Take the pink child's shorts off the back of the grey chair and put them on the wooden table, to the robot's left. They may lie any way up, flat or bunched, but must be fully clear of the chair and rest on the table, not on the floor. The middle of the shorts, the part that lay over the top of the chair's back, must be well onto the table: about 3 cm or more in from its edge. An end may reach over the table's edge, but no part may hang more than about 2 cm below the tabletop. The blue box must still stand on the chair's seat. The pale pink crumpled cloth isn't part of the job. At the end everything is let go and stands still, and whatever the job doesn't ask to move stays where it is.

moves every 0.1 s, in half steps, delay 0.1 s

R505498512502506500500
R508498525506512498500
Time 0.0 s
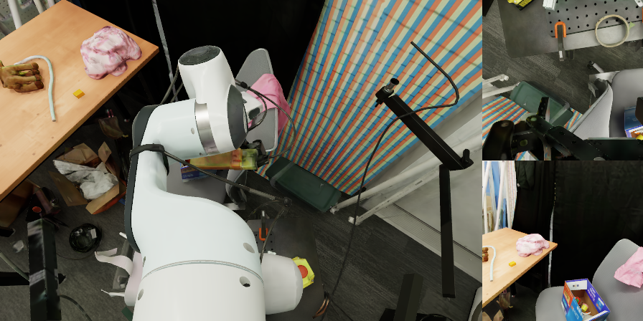C565 R505665317518597484402520509088e501576211

R516494547510526497493
R524492566512534495493
R531488584513544493488
R534486595515548491494
R537486603515550491489
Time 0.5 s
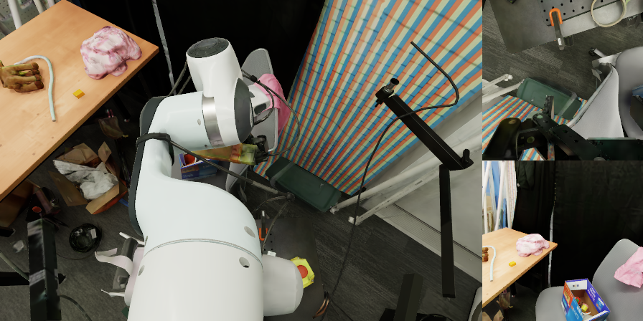C565 R507664325517598489406520527077e499574215

R537486607515552491495
R529490580509538491494
R529492582509538491493
R531490586511538491494
R526490574509532493500
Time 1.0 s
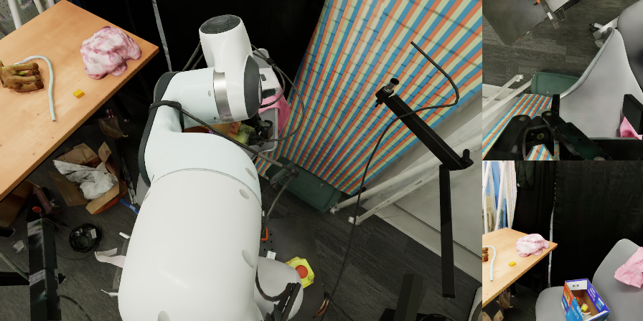C565 R513663340518598493417519553065e496569228

R531492580511536493494
R533492588511540491494
R528494572509534491494
R529496580511536493493
R529498588513540493495
